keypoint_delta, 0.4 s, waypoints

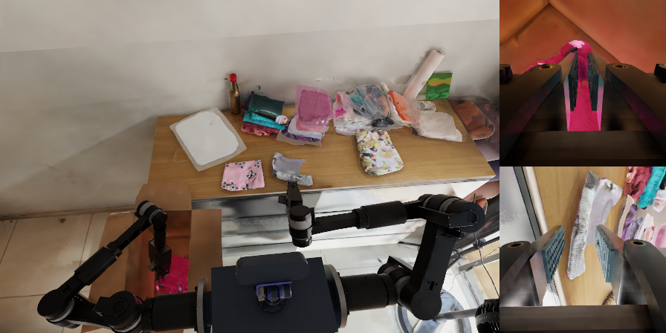R 145 973 518, 3 60 80, 3 -80 60, 31. L -409 1236 221, -19 89 -42, -78 12 61, 9. Camera 1345, -2 84 54, 100 2 0

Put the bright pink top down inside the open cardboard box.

R500500500500504497500496503 L501504498504498494491501504
